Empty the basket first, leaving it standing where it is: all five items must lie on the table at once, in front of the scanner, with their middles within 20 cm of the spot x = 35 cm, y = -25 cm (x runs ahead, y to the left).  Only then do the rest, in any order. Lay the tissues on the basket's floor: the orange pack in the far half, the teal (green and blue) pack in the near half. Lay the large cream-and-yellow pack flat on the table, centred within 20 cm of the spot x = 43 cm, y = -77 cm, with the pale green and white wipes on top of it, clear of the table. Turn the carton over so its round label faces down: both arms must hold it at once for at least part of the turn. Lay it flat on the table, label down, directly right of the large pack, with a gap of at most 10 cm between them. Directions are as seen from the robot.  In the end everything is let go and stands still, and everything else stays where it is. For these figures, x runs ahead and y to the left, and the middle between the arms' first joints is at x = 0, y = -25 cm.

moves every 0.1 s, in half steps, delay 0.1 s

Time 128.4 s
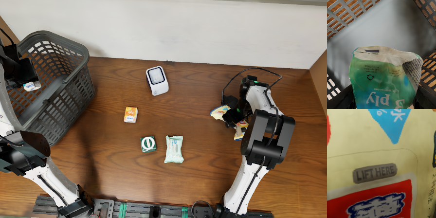C562 R582702343504600492586501551085 L382638348480591535588502547049

R555438487516524495490 L468566483487494489490
R545438492516520495490 L477550486488496492490
R544438494515520494490 L482552485488498492490
R544438494515520494490 L482558484488496492490
R553438492517524493490 L478572478485494489490
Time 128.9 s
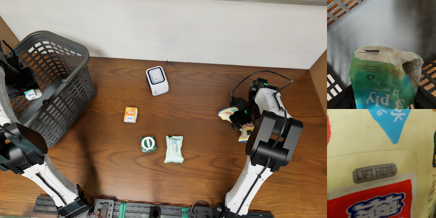C562 R590702340503600491592501539085 L376650346483595526586501551049

R545438498517520493490 L483554482488496492490
R543440497517520493490 L485554482490496492490
R542442499517522493490 L485558480490494492490
R549442497518526491490 L483572475486492491490
R542442501515520492490 L488554479488494492490
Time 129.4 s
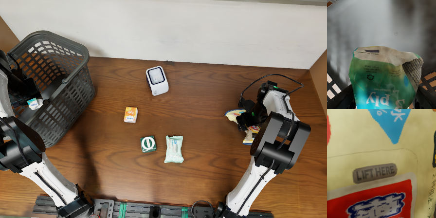C562 R597702337502600491597500526085 L373664343488598516584501555049

R537444502515520492490 L490558480488494492490
R535446508516522490490 L489560482490494492490
R540448505516526490490 L488574479486492491490
R537448508516520490490 L492558480488492492490
R535454509516518490490 L495560484490492492490
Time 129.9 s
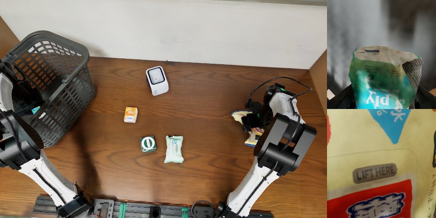C562 R602702335502600491599499513085 L370678340493600507582502558049

R530458512515518492490 L494556485491492495490
R528462511513518492490 L495562484489492494490
R528464511513516492490 L496558482489492494490
R525464513513512492490 L494536485492494497490
R522474511513508494490 L495526490496496499490
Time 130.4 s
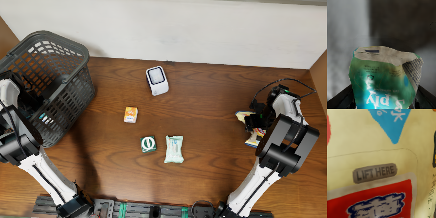C562 R604702334502600491600498503085 L370691338497600500580502560049

R520482511513504494490 L494522492
R516488508510504495490 L497526491
R510492501506502496490 L497524489
R508494496 L497520491
R508494496 L497518491
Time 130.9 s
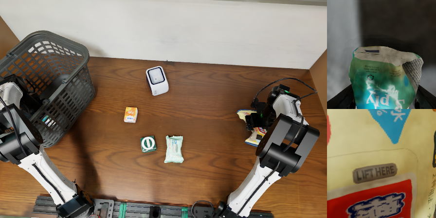C562 R606704336503600494600497501085 L370696338498600500579502561049

R508492496505502497490 L497518491
R508492496505502497490 L497518491
R508488496505502497490 L497512491
R508488496505502497490 L497506491
R508488496505502497490 L496502492
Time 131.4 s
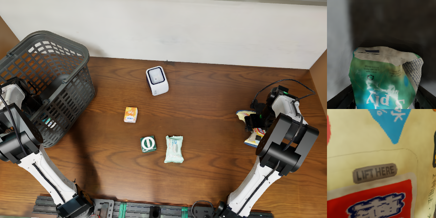C562 R606705336503600494600497501085 L370699338498600500579502561049

R508488496 L496502492
R508486494 L496502492
R508486494 L496502492
R506486496 L496502492
R506486496 L498502493
R506486496 L498502493
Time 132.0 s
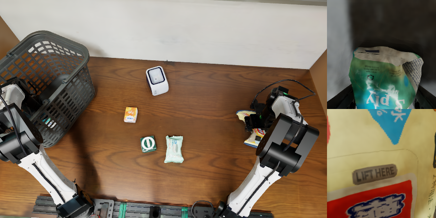C562 R606706336503600495600497501085 L370699338498600500579502561049

R506486496 L498502493
R506486496 L498500493
R504486499 L498500493
R504486501 L498500493
R503486505 L498500493
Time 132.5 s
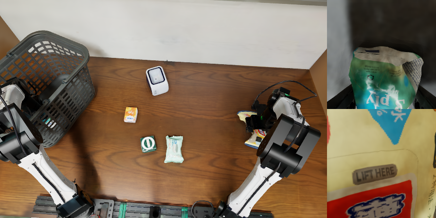C562 R607706335504600495600496500085 L370699338498600500579501561049

R499486508 L498500493
R497488509 L498500493
R497490509 L498500493
R497492509 L498500493
R496496507 L498500493
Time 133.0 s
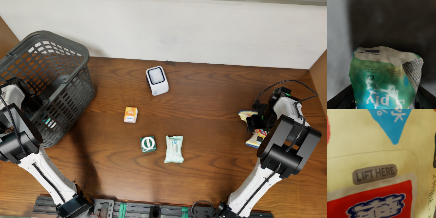C562 R607704335505600496600495499085 L370699338498600500579501561049

R496498507 L498500493
R497498508 L498500493
R498498506 L498500493
R501498504 L498500493
R501498504 L498500493
R501498504 L498500493
R501498504 L498500493
R501498503 L498500493
R501498503 L498500493
R501498503 L498500493
L498500493
L498500493
L498500493
L498500493
L498500493
R499500502500500500514 L498500493497498501540
R500500500500500500514 L498500493497498501540
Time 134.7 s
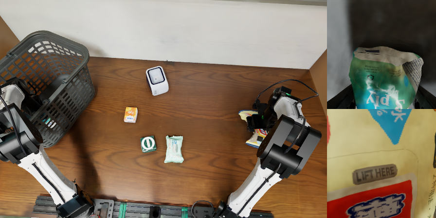C562 R607704335505600497600495499087 L370700337498600500579501562057

R500500500500500500510 L497496501499500502524
R497508495 L506490515
R496512492 L507490517
R496514492 L505490516
R496514492 L503490516
R496496494500500500500 L501468515509502505500
R494478494503500499500 L500446513514502509500
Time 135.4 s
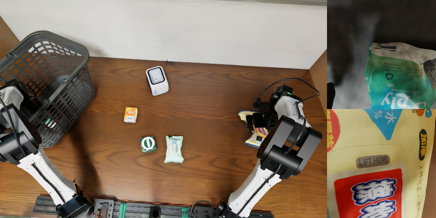C562 R608702336506600498600494499097 L369700335497600498578503563089

R494462494506500496500 L498420512518502510500
R496448494511500493500 L499394510523502512500
R494454494508500494500 L501384515524502510500
R491466489505500497500 L502384520523504508500
R489478488503500499500 L500386525523504506500
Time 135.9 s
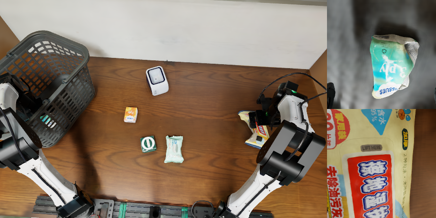C562 R608693337510599505600490499097 L369688336493600504578503563089

R489486490 L502408526522504505500
R487484489501500498500 L506406527523506506500
R484480491501502498500 L511400529524506504500
R484474491503502497500 L514386534528508505500
R486480491 L511400529526508504500
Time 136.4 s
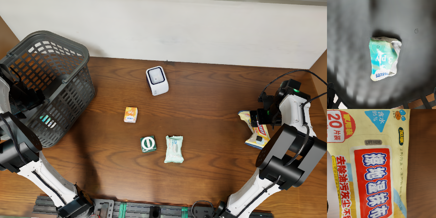C562 R607688336511599507599489499097 L369674340491599512578500562089

R468488487498502499493 L516400528525508506496
R448496485493504502493 L522400528526508504500
R432498484491504503491 L527390534528510505500
R447498487493504502495 L525406527525508506500
R450496486493506502500 L532406525525508506500
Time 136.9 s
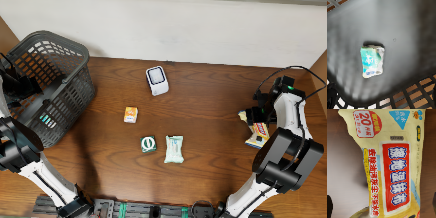C562 R599685336510599507599490500088 L371659345489597523580495559086

R447498482493508502500 L541408522523510506500
R437498481491506501500 L548396527525510506500
R451500484494506500500 L540410520523508506500
R453500482494506500500 L547414516522508505500
R451500477493508502500 L558418511520510504500
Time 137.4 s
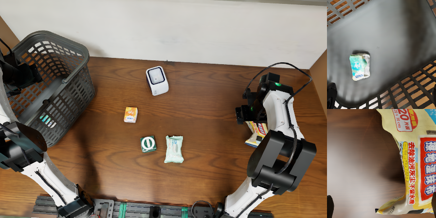C562 R588683335508600505600492499087 L377647350487594533584493554086

R440498478491506501500 L569410514522512505500
R451500482494506500500 L556420508520508504500
R451502482496506501500 L560424503519508506500
R449502477494506500500 L568432499515508507500
R439500474494506500500 L580430499515512507500
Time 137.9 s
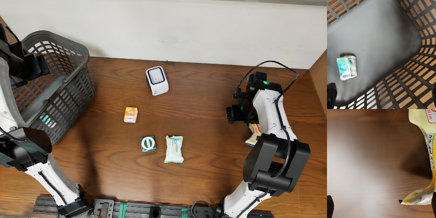C562 R577681334506600502600494499087 L388637353487591539588492547086

R453500478496504501500 L559438499515508507500
R454502479496506501500 L557444494512508508500
R449502475496506501500 L564450490510508508500
R438502471495506503500 L579452490508510509500
R451502475496506501500 L561454489508508507500
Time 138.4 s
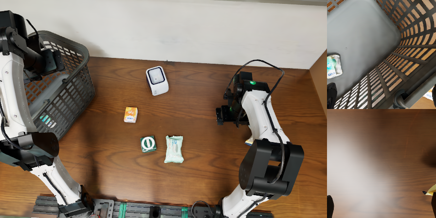C562 R566680331506600501600494499087 L404632355489590542592493538086

R453502476496506501500 L558462485508506507500
R450506473495506503500 L564470483506508506500
R439506469495504503500 L577474479504510508500
R454504474495506503500 L561484482503508505500
R454504474495506503500 L554502482496506505500
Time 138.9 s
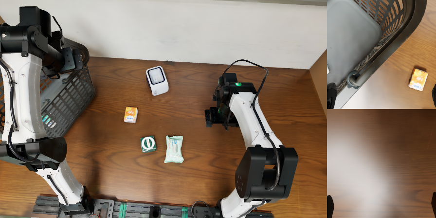C562 R555678328505600500600495499087 L420628355491589545596495529086

R450504473496506501500 L557516481494506504500
R438504471495504503500 L570522481494510504500
R452504473497506501500 L554512484497508503500
R454506472497506501500 L544518487499506504500
R451506471496506501500 L542530489499506504500
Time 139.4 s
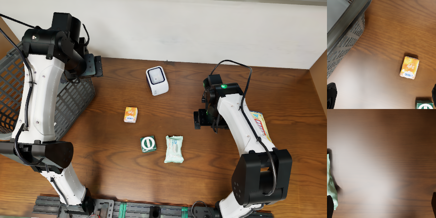C562 R544677325503600500600497499087 L434633353493591540598499521086

R443504468495506503500 L551546487495508503500
R456506473495506503500 L539534485495506503500
R458504473497506501500 L532536485497506503500
R453504472497506501500 L534542488499506502500
R444504467496506501500 L541556484495508503500
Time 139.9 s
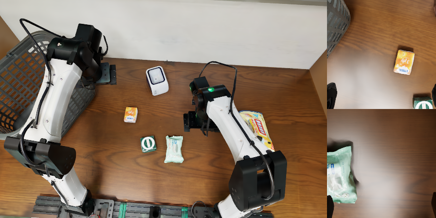C562 R534676322501600500600499499087 L443643353494593536599501515086

R457506471496506501500 L531540483496506501500
R458508473496508501500 L527542484497506501500
R454508474497508501500 L528548486500506500500
R444506471497506501500 L534562480497508501500
R458508475498506499500 L526544479497506501500
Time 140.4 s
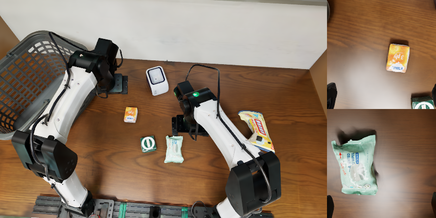C562 R523676318500600499600500499087 L451657352495595532600502509086

R465510480498508499500 L521544482497506501500
R468516483498508499500 L521550486500506500500
R466518480498506499500 L525564483497506501500
R473520485498506499500 L519550481497506501500
R487528489496506499500 L513544487
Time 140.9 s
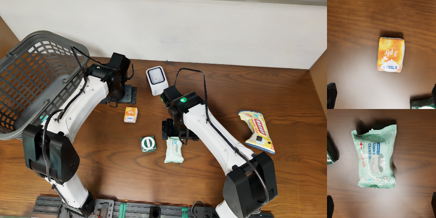C562 R514676314498600499600502498087 L457669349496595529600503503086

R496532492495506496500 L507542492500504500500
R503536492493504496500 L505542491
R503536492493502496500 L505538491497504501500
R503536491493500496500 L505536491
R503536491494500494500 L503534491496504501500
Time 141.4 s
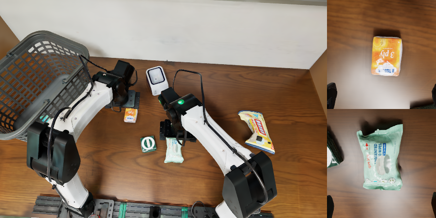C562 R513678314497600500600503496087 L459676349497595530600502501086

R505534491494500494500 L501536490495504503500
R503534492494502494500 L503536492495504503500
R503534492494502494500 L503538491495504503500
R503534492494502494500 L503538491495504503500
R505534491492500493500 L501532490495504503500
